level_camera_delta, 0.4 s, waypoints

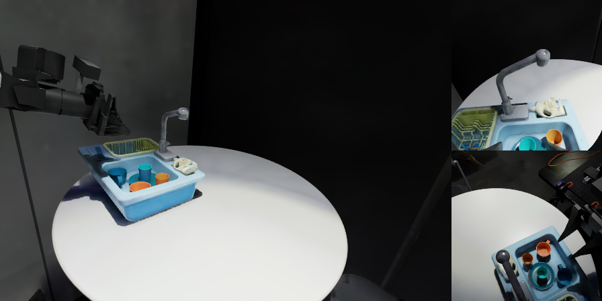R -257 195 572, 66 24 71, 70 14 -70, 55. Camera 431, 5 36 93, 99 -13 0

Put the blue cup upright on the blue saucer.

done
